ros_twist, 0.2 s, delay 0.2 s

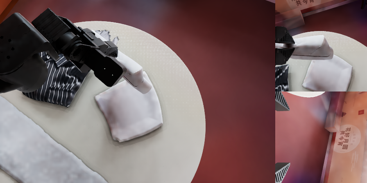R 478 -340 176, 77 21 -60, 26 -97 -1, 108. L 526 224 287, 47 -13 -87, -78 40 -48, 9. Camera 200 32 957, 35 12 -93, 33 -94 0

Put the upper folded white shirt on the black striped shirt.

right_twist: {linear: {x: 0.000, y: 0.000, z: 0.000}, angular: {x: 0.00, y: 0.00, z: 0.00}}
right_gripper: {position: 0.108}
left_twist: {linear: {x: 0.040, y: 0.080, z: 0.000}, angular: {x: -0.03, y: -0.08, z: 0.18}}
left_gripper: {position: 0.000}
